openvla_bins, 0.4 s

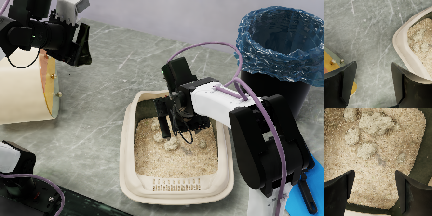R 53 62 1058, -9 23 97, 97 -22 14, 74. L -207 -136 996, 50 -6 87, 80 42 -43, 60. Camera 903, -2 -69 -73

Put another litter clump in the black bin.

126 132 130 127 127 127 222 128 128 128 128 128 128 176
